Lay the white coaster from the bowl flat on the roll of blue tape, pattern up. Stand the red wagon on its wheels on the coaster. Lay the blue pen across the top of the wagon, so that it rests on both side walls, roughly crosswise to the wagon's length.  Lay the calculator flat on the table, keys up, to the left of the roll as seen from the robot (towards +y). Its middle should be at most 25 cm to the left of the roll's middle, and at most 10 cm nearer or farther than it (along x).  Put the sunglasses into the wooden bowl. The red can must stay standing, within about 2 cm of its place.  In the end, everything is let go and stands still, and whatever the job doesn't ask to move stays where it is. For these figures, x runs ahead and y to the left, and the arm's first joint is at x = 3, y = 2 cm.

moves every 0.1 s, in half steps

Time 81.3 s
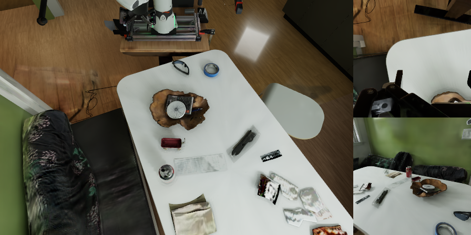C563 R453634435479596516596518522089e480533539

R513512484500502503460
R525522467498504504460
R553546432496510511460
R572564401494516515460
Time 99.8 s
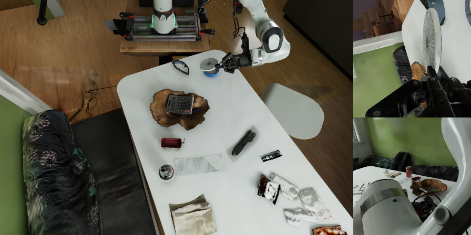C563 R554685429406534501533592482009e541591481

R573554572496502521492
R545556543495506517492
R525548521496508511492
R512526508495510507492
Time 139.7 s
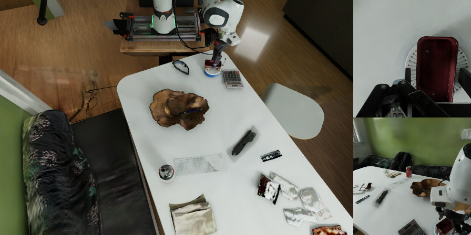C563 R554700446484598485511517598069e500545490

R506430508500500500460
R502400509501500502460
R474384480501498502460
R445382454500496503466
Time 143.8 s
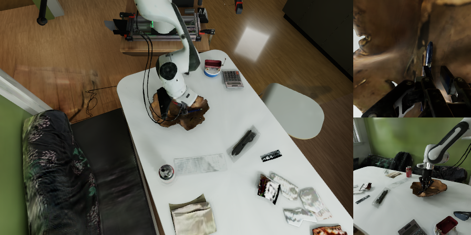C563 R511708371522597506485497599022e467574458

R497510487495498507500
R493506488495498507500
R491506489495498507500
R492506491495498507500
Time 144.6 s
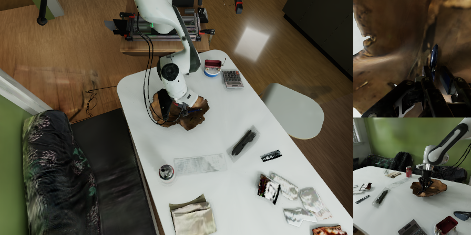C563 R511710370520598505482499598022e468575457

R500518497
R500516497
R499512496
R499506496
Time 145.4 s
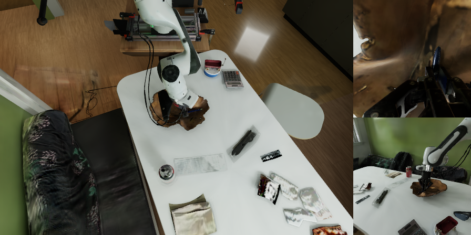C563 R511712370519598504482499598016e468577456

hold
hold
R498504501
R498504501
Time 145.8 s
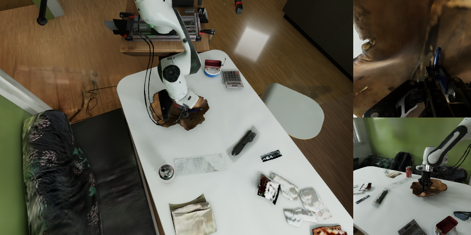C563 R511712370519598504484499599016e468577456

R500504503
R500504503
R500504503500500500486
R500504503500500500486
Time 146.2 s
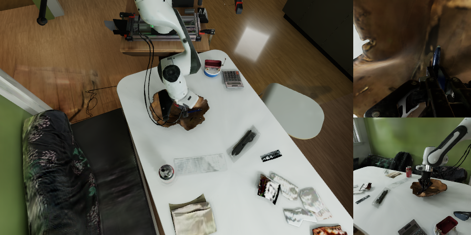C563 R511712370519598504484499599011e468577456

R500504503500500500489
R500502503500500500491
R500502503500500500491
R500502503500500500491
R500502503
R500502503
R500502503
R500502503
R500502503
R500502503
R500502503
R500502503
R500502503
R500502503
R500502503
R500502503
R500482503
R500462503
R506438513500498500491
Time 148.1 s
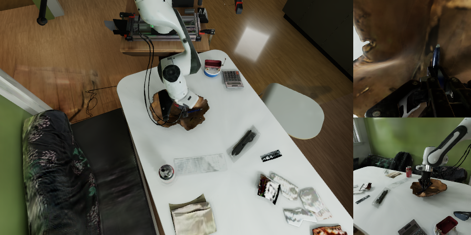C563 R511712369519598504484500599010e469576457

R512416524500494500491
R531406567498482501491
R547404609500472503491
R557408644498458507491
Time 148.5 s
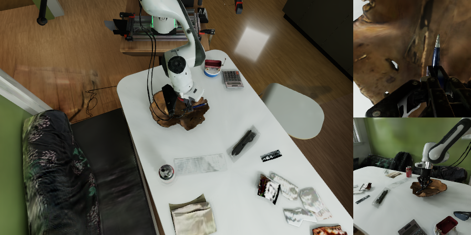C563 R518704375519598504477501597010e470569461

R560412660496446508491
R555416664492438509491
R548418662490434510491
R542420657489430512491
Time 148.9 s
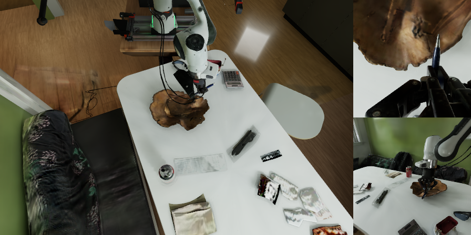C563 R532694396515599506450502587010e473557470

R538424652487428513491
R534426647487426513491
R532428644484426513491
R532434641484426513491e565418641
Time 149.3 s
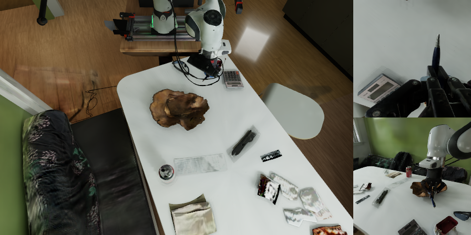C563 R544685416510599505422505563010e479546483

R531442640486428514491
R527456635486430514491
R525468626486432514491
R511496602487442513491
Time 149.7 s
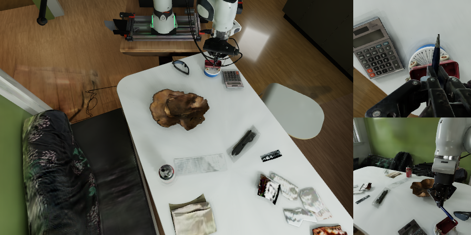C563 R554680436506600503405504532010e487539497

R500520580489452512491
R491532549492466509491
R487538526495476507491
R486526509497488503491
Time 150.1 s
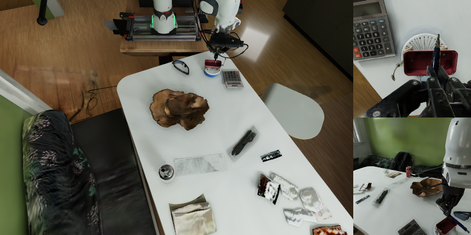C563 R554683444500600498401501514010e490538500

R493518503
R494510502
R496504501
R496502501
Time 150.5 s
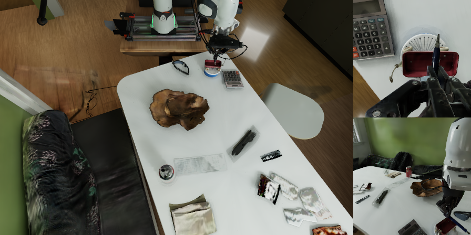C563 R554685444501600499401501513010e489539498

R496500501
R496500501
R496500501
R496500501
R496500501
R496498501
R497498500
R497498500
R496498498
R496498498
R496498498
R496498498
hold
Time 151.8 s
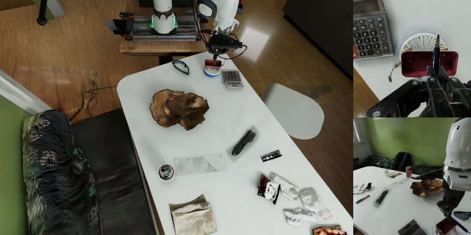C563 R554685445501600499401501513010e489539498

hold
hold
hold
hold
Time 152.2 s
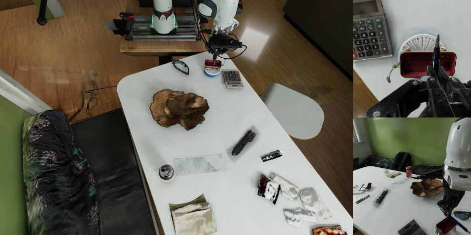C563 R553685444500600498401501513010e489539498

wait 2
R504520502
R504540502
R505552503
R511560507
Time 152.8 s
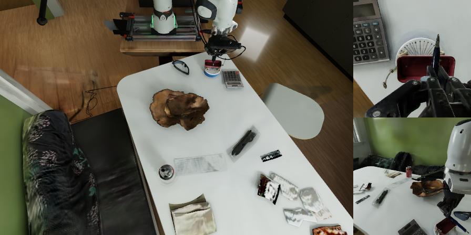C563 R552688444499600496401500512010e489540496

R513548507507500497491
R515534506507500497491
R516520500
R515512496
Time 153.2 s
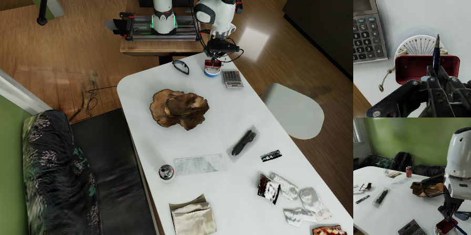C563 R552692445500600498401501512010e488542491

R515510496
R513510497
R512516498
R507520499
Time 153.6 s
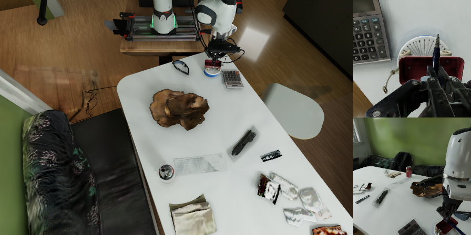C563 R553693445501600498401501512010e488543489

R503524500
R500524500
R502516499
R503510500
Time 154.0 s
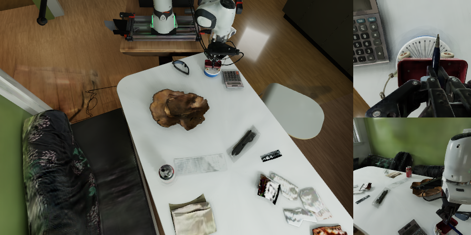C563 R553696445501600499401501512010e488545486

R504504499500500500517
R502502499500500500517
R500502500500500500516
R500500500500500500507
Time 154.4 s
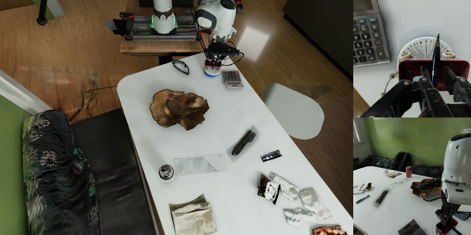C563 R554696445501600499401501512027e488545486

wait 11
R500480500
R500460500
R497426500500500500540
R487400500500500503540
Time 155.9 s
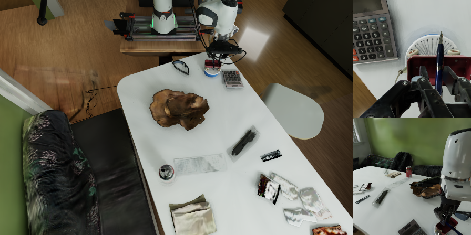C563 R557691444504600500401504514034e488543490

R454400504498512507540
R421416510496522514540
R395454516494546518532
R383484517492564522523
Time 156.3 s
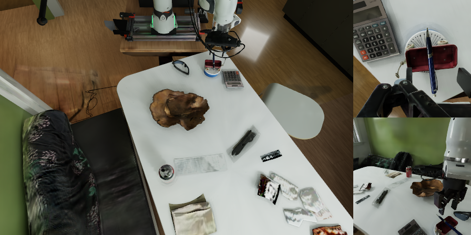C563 R553679444505600501405504530071e493536508

R386502518494578521514
R395512516497586518505
R404518515500592516500
R414520515500594513500
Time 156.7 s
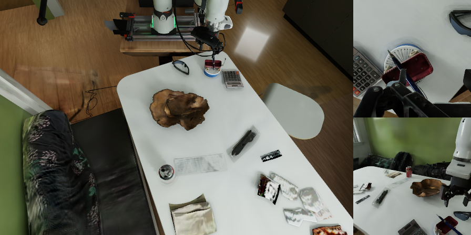C563 R540681446497600499426499567081e499535520

R420522516499594511500
R424522518499596511500
R426522516499596511500e522504518
R427522515499596511500e521504514
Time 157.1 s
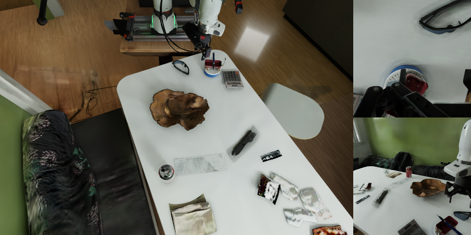C563 R530684447493600501465496594081e501536521

R429524514499594511500
R430526513499594508500
R432528514498594510500
R433530513498596510500
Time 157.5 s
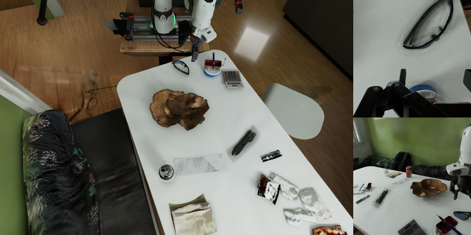C563 R521687448491599505513496599081e502536520

R436536513498592510500
R438540512498590510500
R446544510498578507500e509510460
R455546511499568506500e516512459
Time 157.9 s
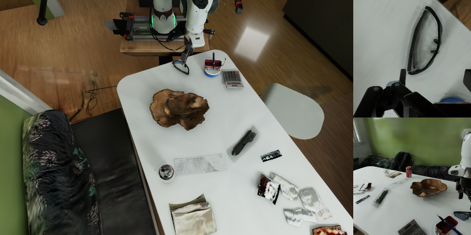C563 R513692449489599508553499585081e504537516

R472542510500552503500
R485538510501540502500
R491526508500524500500
R491516505500514503500
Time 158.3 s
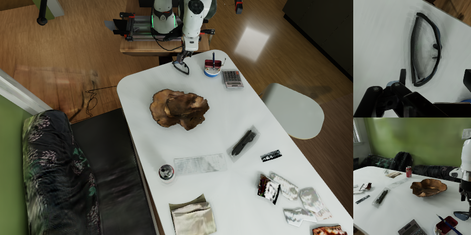C563 R511697450491599511567499574081e505539511

R491510502500508503500
R491508502500506503500
R492508499
R490508500
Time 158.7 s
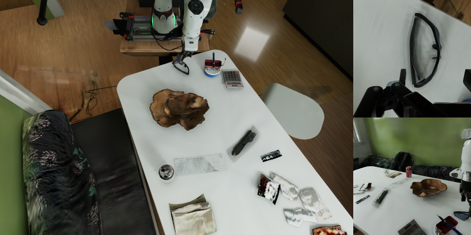C563 R511697450491599511569499572081e506539511

R492506499
R493504498
R496502498
hold
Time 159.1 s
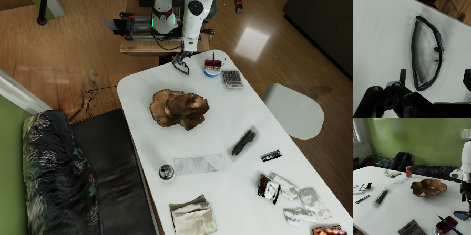C563 R510698450489599511570500571081e508540511

hold
hold
hold
hold
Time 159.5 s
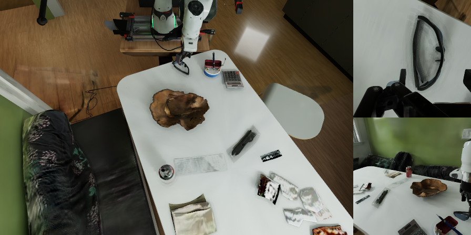C563 R510698450489599510570500572081e509540511

hold
hold
R495518507
R488536510
R482546509
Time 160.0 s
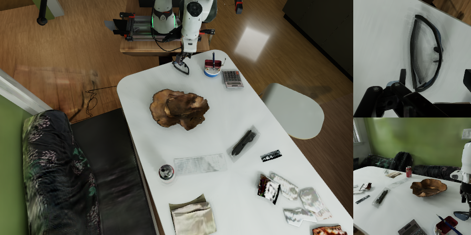C563 R510700451491599511570498572081e510541510

R478548508
R481534502
R489520499
R495510494
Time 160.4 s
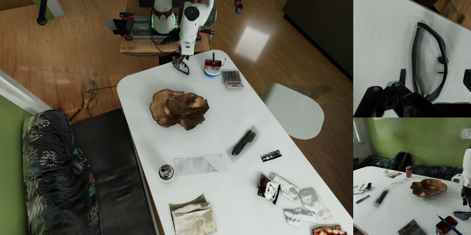C563 R508705452490599512570498572081e514543506

R499504493
R499502493
R499500493
R498508494
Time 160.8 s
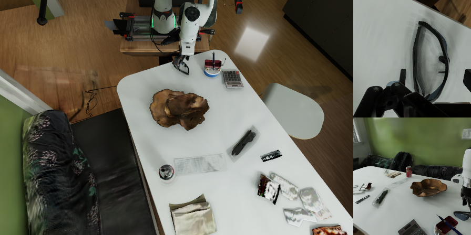C563 R508705452490599511570499572081e515544506

R497516497
R496524501
R493528501
R494528499
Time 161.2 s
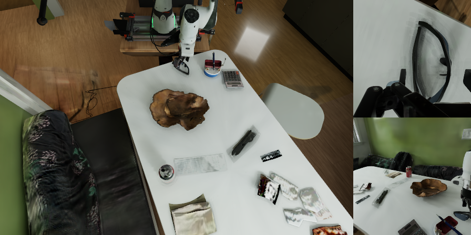C563 R507708452490599511570499572081e517546504

R494528499
R496528498
R497528497
R496528495
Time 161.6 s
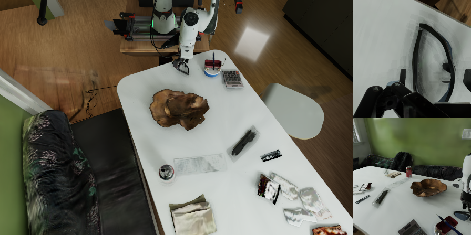C563 R507713453490599511570499572081e520549501

R496526495
R498518494e524520491
R499510493e519514498
R502504493498500501460
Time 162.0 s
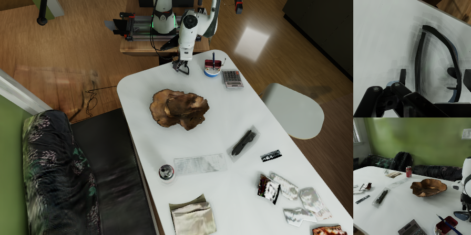C563 R506715453490599511570499572079e523552499

R505500496500500500460
R506498498500500500460
R506498498499500498460
R504498499500500500460
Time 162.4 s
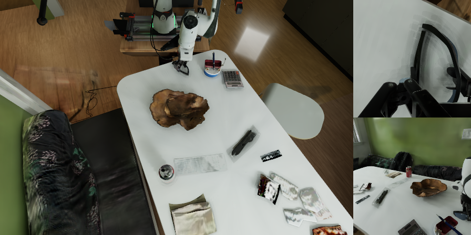C563 R506716453490599511570500572056e523552499

R504498499500500500460
R504498499500500500460
R502498499500500500460
hold
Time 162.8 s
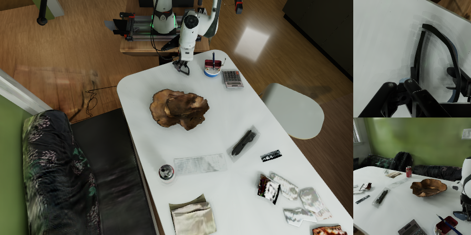C563 R507716452490599510569500572056e524552499

hold
hold
hold
hold
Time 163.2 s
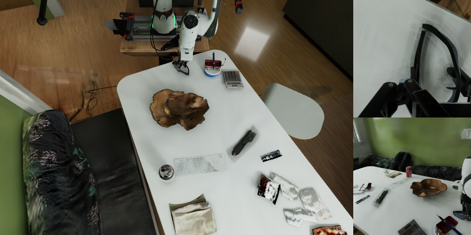C563 R506715452490599511570500572056e524552500

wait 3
R501478502
R501456502
R499436486
R501424479
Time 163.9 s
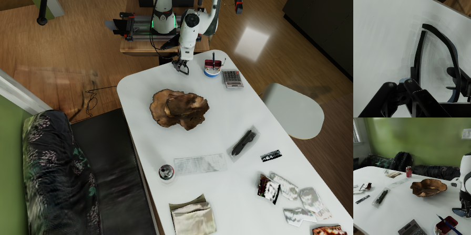C563 R505711449487599510569502572056e523550503

R497428438
R490438402502498493490
R483446365503498495490
R477452338503496497490
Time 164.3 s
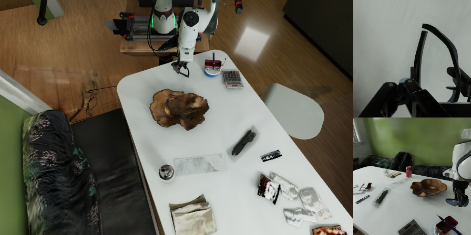C563 R505701434490599509569500572056e519548502

R469456325503492500490
R461462318503490503490
R458470318504488505490e539574415
R461478318505488506490e537586406
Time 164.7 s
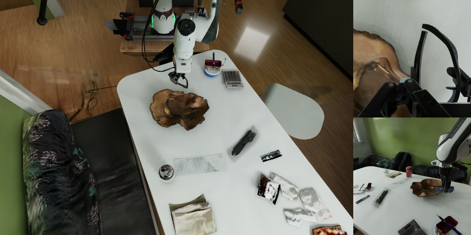C563 R501692407493599509568499573056e519553493

R465494320503486507490
R469510322503488507490
R473538349504490505490
R476560375504492505490
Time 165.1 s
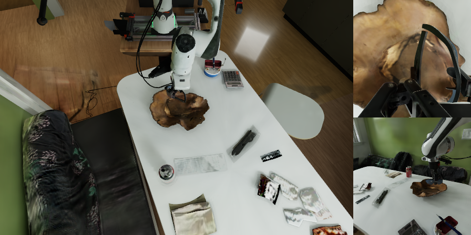C563 R497691384490599509565500576056e522564480

R483568416504494502490
R490564446503494500490
R496544467
R500520477
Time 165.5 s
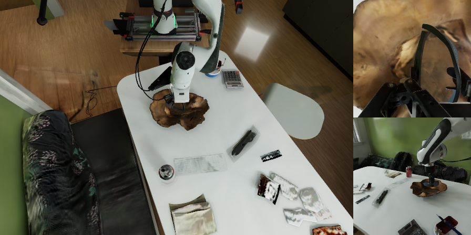C563 R495700377487599510563500578056e523574473

R501504482
R500496484
R500494487499500493490
R498496488
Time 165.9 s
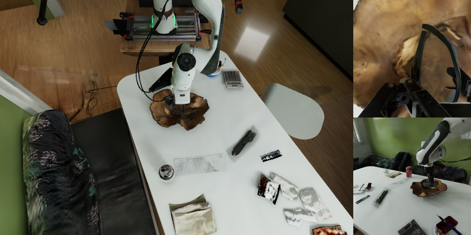C563 R496701376487599510563500578056e524575472

R498496491
R499496496
R502496499
R507496502
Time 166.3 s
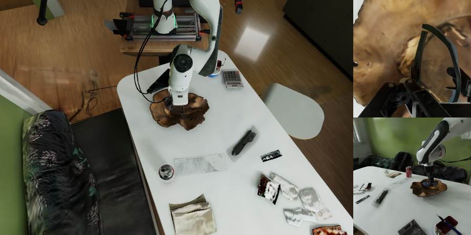C563 R495701375489599510563499578056e522576470

R508496504
R505496503
R503496503
R500496503
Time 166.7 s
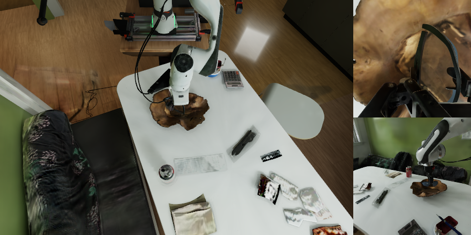C563 R496700375489599510562499578056e522575471

R498498504
R497500505
R497500505
R497500505
R497500505
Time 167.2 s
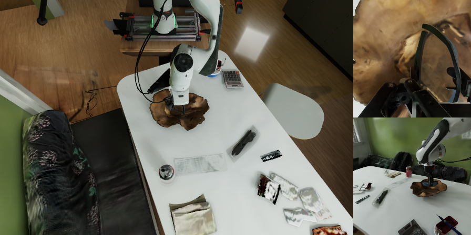C563 R496700375490599510562499578056e522575471

hold
hold
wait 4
R499522498
R499544498
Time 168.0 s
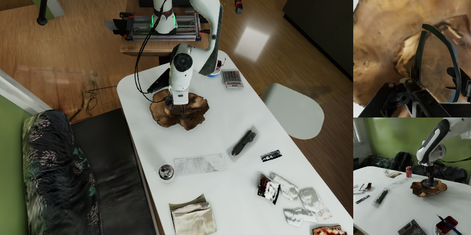C563 R496701376490599511563498578056e522575471

R500556497
R497564493
R493552488
R490538485
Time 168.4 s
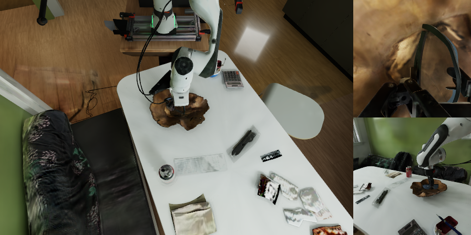C563 R496706378490599511563498578056e522577470

R492524481
R494518479
R495514481
R499512486
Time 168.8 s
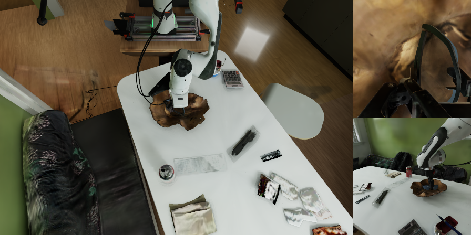C563 R495708376490599510563499578056e522579469

R500514490
R502516496
R502518499
R500518500
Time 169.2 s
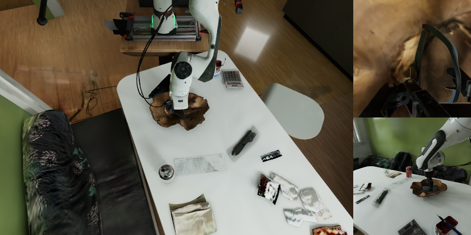C563 R496711375489599510563499578056e523581468

R500512500
R500504500
R500500500500500500517
R501498502500500500517
